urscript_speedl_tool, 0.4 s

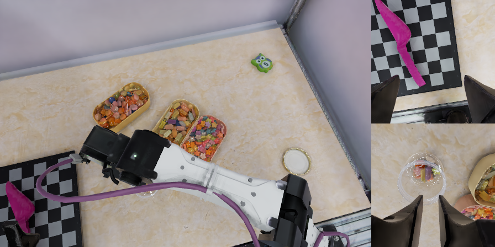R -112 619 113, -32 94 11, 28 -2 96, 20. L -350 544 -39, -5 78 62, 100 -1 8, 85. Camera 740, 1 93 37, 100 -1 0

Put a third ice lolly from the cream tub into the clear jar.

speedl(in_tool([-0.050, 0.186, -0.001, 0.14, -0.04, -1.16]), a=5) # right
rq_move(195) # right
speedl(in_tool([0.000, 0.000, 0.000, 0.00, 0.00, 0.00]), a=5) # left
rq_move(0) # left
